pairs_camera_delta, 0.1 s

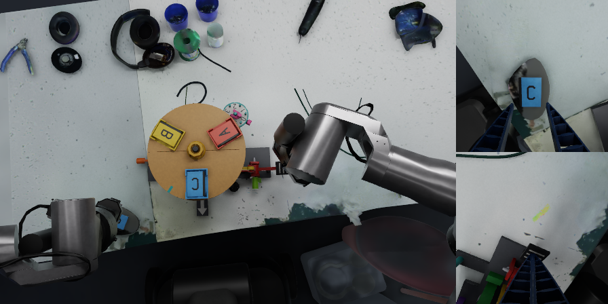R 140 35 784, -2 17 99, 53 84 -13, 0. L -283 173 780, -17 12 98, 33 -93 17, 47. Camera 859, 0 -17 -99

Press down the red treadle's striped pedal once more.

R: position x=+3 y=+4 z=+16 rotation rx=-0.3 ry=+0.0 rz=+0.0 | L: position x=+3 y=-6 z=-8 rotation rx=+0.0 ry=-0.3 rz=-2.1 grip=-1
